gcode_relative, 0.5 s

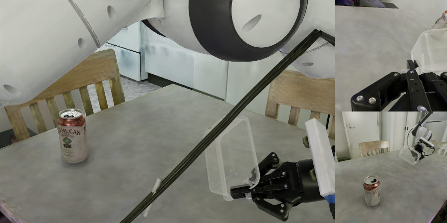R 503 -31 78, -50 79 -34, 66 61 44, 6. Camera -35 -377 538, 65 63 -43, 70 -71 0

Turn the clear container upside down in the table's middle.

G91 G1 X-2.8 Y-12.8 Z-15.4 A-8.7 B15.3 C-8.7 S0.4
